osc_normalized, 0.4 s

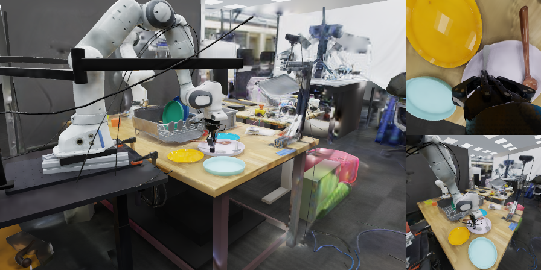R 543 -64 17, 0 0 -100, 77 64 0, 6. Camera -220 -1120 476, 53 80 -28, 83 -56 0

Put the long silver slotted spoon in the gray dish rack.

[0.000, -0.002, 0.270, 0.002, -0.005, 0.003, 1.00]
